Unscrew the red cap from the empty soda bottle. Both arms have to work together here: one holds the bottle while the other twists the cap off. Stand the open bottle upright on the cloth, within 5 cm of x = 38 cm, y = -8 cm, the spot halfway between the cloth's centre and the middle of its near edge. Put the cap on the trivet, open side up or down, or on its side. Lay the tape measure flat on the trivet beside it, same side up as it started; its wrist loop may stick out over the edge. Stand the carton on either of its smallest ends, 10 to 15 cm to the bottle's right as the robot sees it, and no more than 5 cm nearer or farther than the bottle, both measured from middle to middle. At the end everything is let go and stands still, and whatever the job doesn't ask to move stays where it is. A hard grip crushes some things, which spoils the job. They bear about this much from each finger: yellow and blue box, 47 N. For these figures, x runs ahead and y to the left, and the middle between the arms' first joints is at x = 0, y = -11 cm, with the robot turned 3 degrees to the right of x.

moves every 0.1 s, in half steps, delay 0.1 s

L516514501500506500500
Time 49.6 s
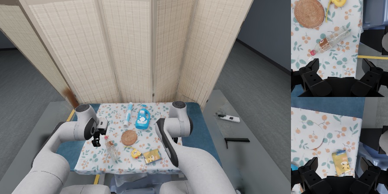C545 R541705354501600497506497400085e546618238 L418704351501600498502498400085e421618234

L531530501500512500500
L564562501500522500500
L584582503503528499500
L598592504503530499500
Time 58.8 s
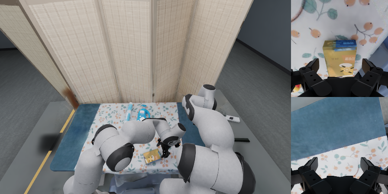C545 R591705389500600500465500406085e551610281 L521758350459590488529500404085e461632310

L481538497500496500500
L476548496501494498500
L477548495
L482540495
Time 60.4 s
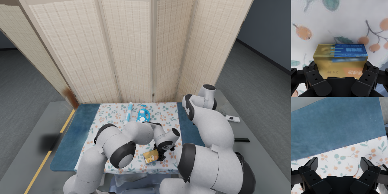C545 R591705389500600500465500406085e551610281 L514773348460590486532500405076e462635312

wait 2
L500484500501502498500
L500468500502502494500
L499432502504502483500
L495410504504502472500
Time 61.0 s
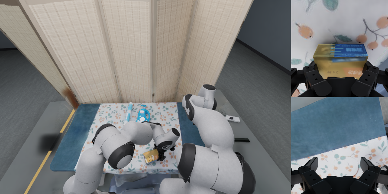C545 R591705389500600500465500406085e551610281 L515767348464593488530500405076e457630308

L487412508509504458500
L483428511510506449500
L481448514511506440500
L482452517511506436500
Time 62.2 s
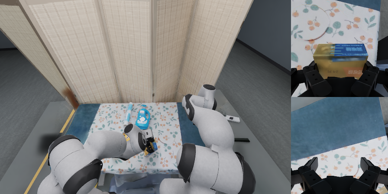C545 R591705389500600500465500406085e551610281 L508746356549587504517495402076e435613286

L493484517508506455500
L500486514507504467500
L495484518509506453500
L493484522512508446500
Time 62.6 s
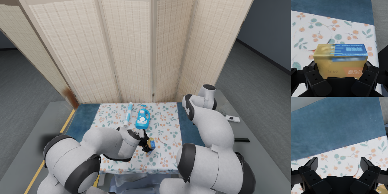C545 R591705389500600500465500406085e551610281 L507744359570571506513496401076e433613289

L487484527513508432500
L484516521509504458500
L502534511505502477500
L513536506503500495500
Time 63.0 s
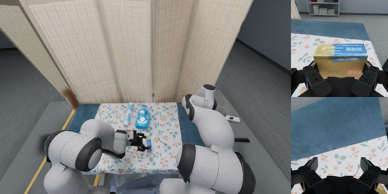C545 R591705389500600500465500406085e551610281 L503745362590544506508498400076e429616300

L510524507
L502512508
L507504507
L507498507
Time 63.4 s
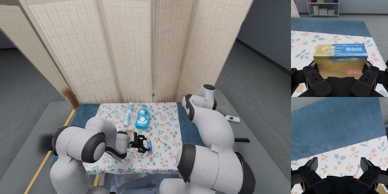C545 R591705389500600500465500406085e551610281 L504751362590543507508499400076e430619307

L506496506
L504496505
L504496505
L505496503
L503496502
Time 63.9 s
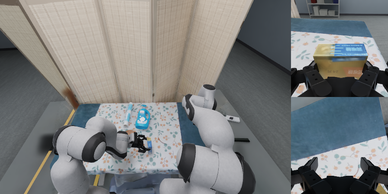C545 R591705389500600500465500406085e551610281 L504751363590542507508499400077e431620307

hold
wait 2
L500500500500500500509
L500500500500500500509
L500500500500500500506
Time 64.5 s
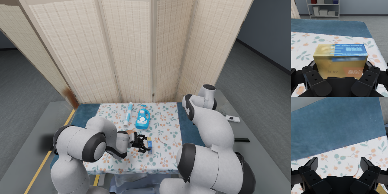C545 R591705389500600500465500406085e551610281 L505751363591542507508499400082e431620307

hold
hold
hold
hold
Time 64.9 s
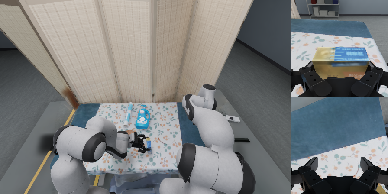C545 R591705389500600500465500406085e551610281 L505751363591542507508499400085e431619307

L500488500
L500478500
L498454499
L499440494
L498424496
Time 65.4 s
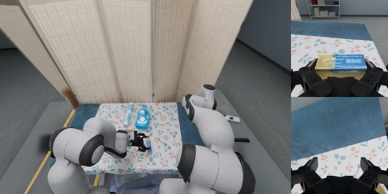C545 R591705389500600500465500406085e551610281 L505745364591541508508500400085e430617302

L496420495
L467444500483486508500
L440470504469472515500
L416494507462462521500
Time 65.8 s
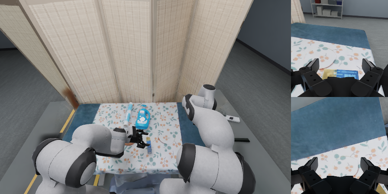C545 R591705389500600500465500406085e551610281 L500731364589545511516492402085e428612286

L412496510458460520500
L407502511457458522500
L409502512457458522500
L410504510457458522500
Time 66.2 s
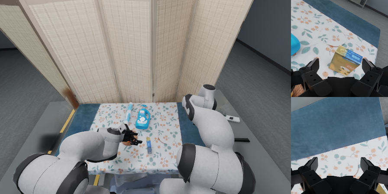C545 R591705389500600500465500406085e551610281 L482731367576562520547468418085e425610273

L411506508456458524500
L408510509456458524500
L410512510456458524500
L410518510457458522500
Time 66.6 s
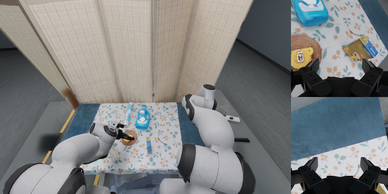C545 R591705389500600500465500406085e551610281 L461733370556581518578456455085e425610269

L407520514457458522500
L410526513454460523500
L409528515454460523500
L411528516456458524500
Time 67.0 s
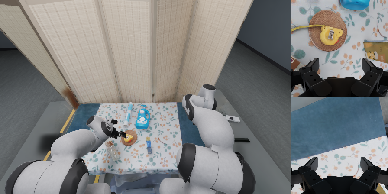C545 R591705389500600500465500406085e551610281 L444738372541591507591460491085e425610274

L410528513456458524500
L410528513454458523500
L408528516455458521500
L414526515460462521500
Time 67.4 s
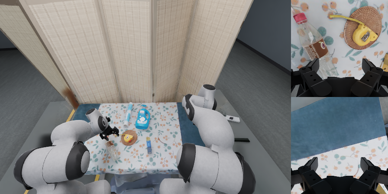C545 R591705389500600500465500406085e551610281 L425744374527595488592478532085e420612287

L422524513462464521500
L448514509473476516500
L464510508483486508500
L486504503492494505500
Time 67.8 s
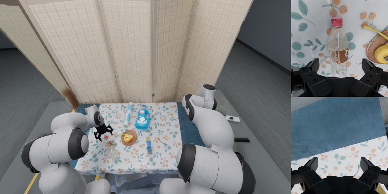C545 R591705389500600500465500406085e551610281 L412748376521593471584498554085e414616300

L494500501
hold
hold
hold
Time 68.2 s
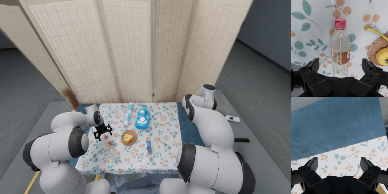C545 R591705389500600500465500406085e551610281 L410749376520593469583500556085e413617302

hold
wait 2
L503512495
L507524490
L512552482501498498500
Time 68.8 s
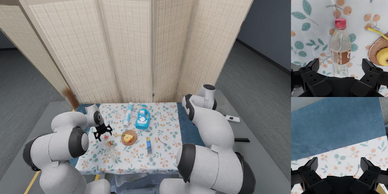C545 R591705389500600500465500406085e551610281 L411751375520593468583501555085e413617303

L516568479503496499500
L517570478
L516560482
L513546487
